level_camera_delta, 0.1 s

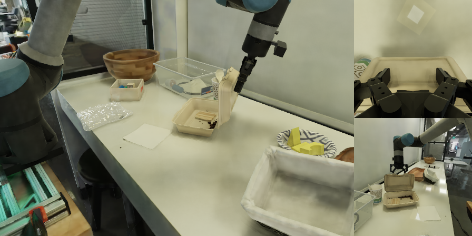R 194 260 734, -26 96 10, -36 0 -93, 76. Camera 417, -1 45 89, 100 3 0

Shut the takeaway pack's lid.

R486495507498500496501
